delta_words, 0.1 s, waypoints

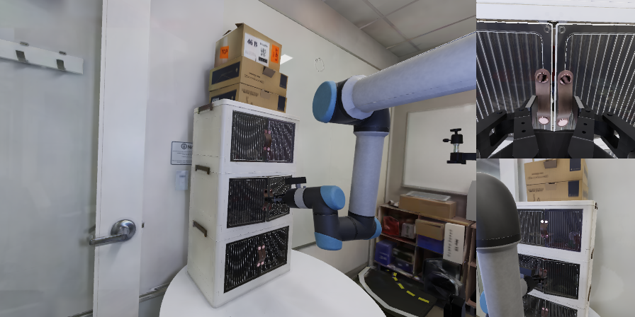R 159 197 825, -52 25 82, 84 -1 54, 44. Camera 623, 0 3 100, 100 -5 0

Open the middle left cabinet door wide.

R left 4 down 3 tipaway 0 close 1
